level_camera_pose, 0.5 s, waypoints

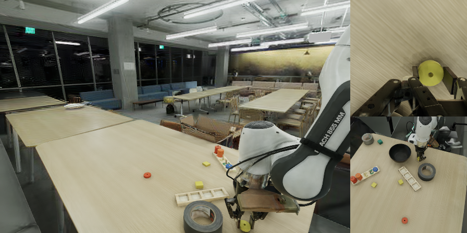R 220 487 441, 0 100 1, -100 0 6, 36. Camera 508, 0 26 96, 100 1 0
R555622360500600501400500506036

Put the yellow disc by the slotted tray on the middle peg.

R558601383500600500400500500020
